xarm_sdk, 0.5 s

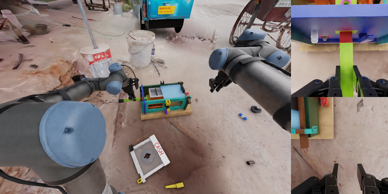R 571 -390 293, 1 0 -100, 18 -98 0, 32. L 624 143 125, 4 -27 -96, -99 -17 0, 21. Camera 94 4 750, 66 6 -75, 6 -100 -3
right.set_servo_cartesian([571.5, -389.6, 293.3, -179.9, -0.8, 10.2])
right.set_gripper_position(307)
left.set_servo_cartesian([623.5, 142.5, 125.3, 179.7, -16.1, -80.4])
left.set_gripper_position(199)

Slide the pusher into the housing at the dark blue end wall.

right.set_gripper_position(310)
left.set_servo_cartesian([624.8, 134.8, 125.4, 179.7, -16.2, -80.3])
left.set_gripper_position(1)
